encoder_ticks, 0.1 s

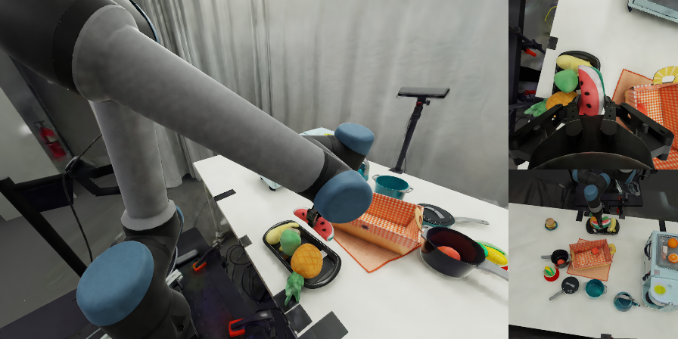R joints -212 -80 118 -120 -78 -128, 481 -76 137, 0 25 -97, 100 9 2, 42. Camera 105 -327 558, 49 73 -48, 80 -60 -10
-359,1142,3388,682,1164,593,42

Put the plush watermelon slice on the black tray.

-360,1127,3415,661,1158,549,3
